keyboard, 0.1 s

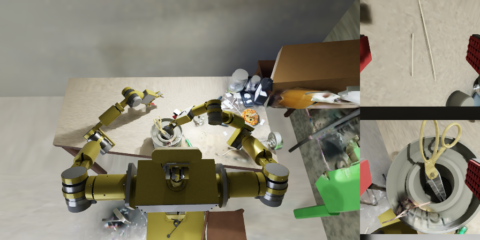R -38 1074 551, -60 79 12, 48 24 84, 82. L -126 1250 815, 42 82 38, 73 -56 38, 82. Camera 1372, 2 88 47, 100 -2 0

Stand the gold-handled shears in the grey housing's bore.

esc
